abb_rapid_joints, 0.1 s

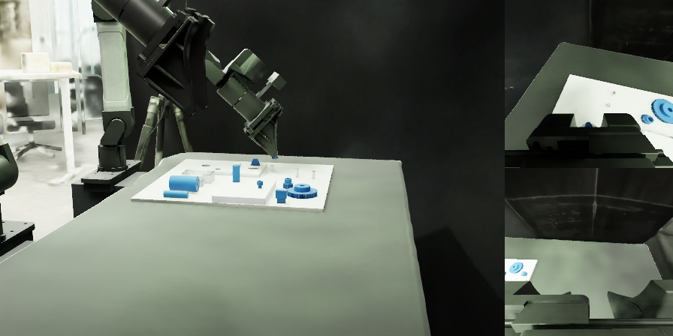R joints 1 71 70 -40 0 -1, 336 -243 236, 75 2 -66, 3 -100 1, 73. L joints 14 88 42 2 -1 0, 360 340 54, 70 19 -69, 25 -97 -1, 11. Camera 558 -1025 333, -17 96 -22, 98 18 0
T_ROB_R: MoveAbsJ [0.9,71.4,70.5,-40.2,0.0,-0.9], vmax, fine, tool0;
T_ROB_R: g_MoveTo 73.2;
T_ROB_L: MoveAbsJ [13.9,88.1,42.4,2.1,-0.7,-0.1], vmax, fine, tool0;
T_ROB_L: g_MoveTo 11.0;

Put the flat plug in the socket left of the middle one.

T_ROB_L: MoveAbsJ [14.6,88.0,41.1,3.3,-0.1,0.2], vmax, fine, tool0;
T_ROB_L: g_MoveTo 0.0;
